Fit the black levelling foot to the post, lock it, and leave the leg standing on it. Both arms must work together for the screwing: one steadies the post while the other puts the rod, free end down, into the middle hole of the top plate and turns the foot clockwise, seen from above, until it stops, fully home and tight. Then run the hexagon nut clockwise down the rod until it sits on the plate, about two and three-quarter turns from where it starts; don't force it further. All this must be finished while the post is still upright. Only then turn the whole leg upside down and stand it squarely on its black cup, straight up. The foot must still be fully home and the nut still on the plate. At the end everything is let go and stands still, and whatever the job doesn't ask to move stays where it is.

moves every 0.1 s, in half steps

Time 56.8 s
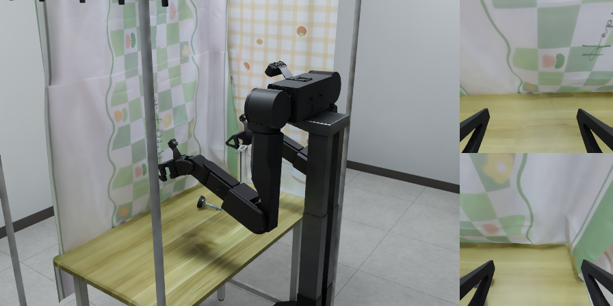C520 R503674769425536555559498581099e603685710 L433673675424535555559502580099e521685598

L517500510501508502500
R504502505 L535500517502516503500
R504502505 L557500528505526504500
R502502503 L572504527505530506500
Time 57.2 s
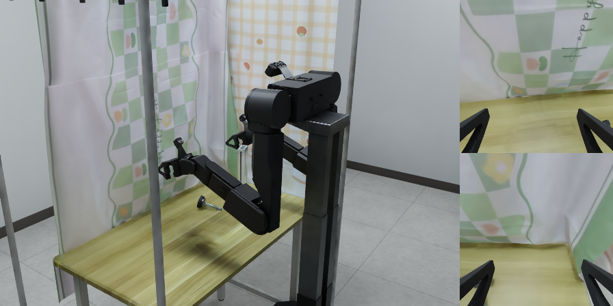C520 R503674769425536555559498581099e603685710 L440671681431530566569501572099e522685596

L558504515502524506500
L557504518502524503494
L563498526505528504494
L558502522504524502500
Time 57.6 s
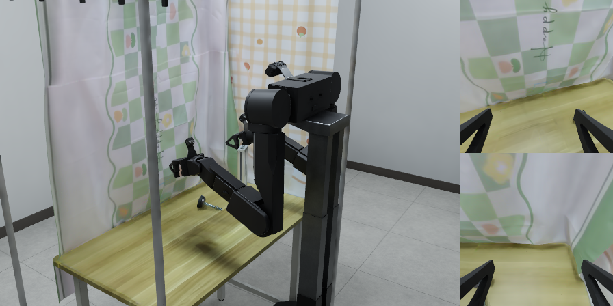C520 R503674769425536555559498581099e603685710 L451671686443525578581501559093e524683590

L559504519502524503500
L568502525505530504500
L559504519504524502500
L556506519504524502495
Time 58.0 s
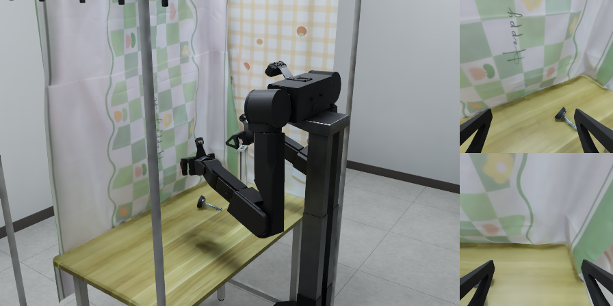C520 R503674769425536555559498581099e603685710 L462670692456520588590501544092e523682587

L565502525507528503495
L556510519501524502500
L557512518503524500500
L566510523506530501500
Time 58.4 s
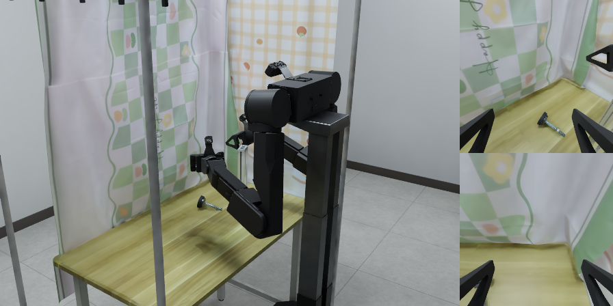C520 R503674769425536555559498581099e603685710 L472668697470514594595502530088e522682586

L556516519502524499500
L550518521500524497495
L559512527506528498495
L548512522504524499500
